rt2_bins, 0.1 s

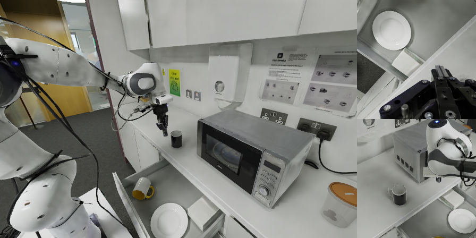R 462 -43 215, 0 -18 -98, 84 54 -10, 0. Camera 44 -541 593, 66 63 -42, 68 -73 -3

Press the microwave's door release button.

0 128 120 127 133 128 133 255
